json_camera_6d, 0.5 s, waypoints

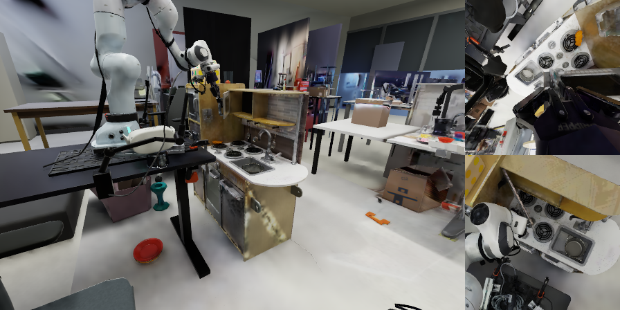R -86 -344 1287, 31 91 27, 16 -33 93, 18. Camera 480, 0 -94 -34
{"arm": {"position": [-0.086, -0.344, 1.287], "rotation": [-0.938, 0.245, 0.244, 0.155, -0.332, 0.930], "gripper": 0.018}}

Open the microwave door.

{"arm": {"position": [-0.221, -0.366, 1.359], "rotation": [-0.811, -0.081, 0.579, 0.577, -0.279, 0.768], "gripper": 0.000}}
